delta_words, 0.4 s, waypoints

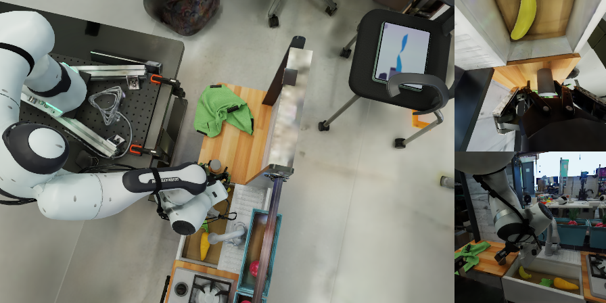R -36 1190 176, 27 72 64, -93 1 38, 59. Camera 1227, 0 98 19, 100 0 0

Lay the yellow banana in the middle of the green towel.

R left 10 up 22 near 34 tipnear 4 cw 4 tipleft 4 close 1
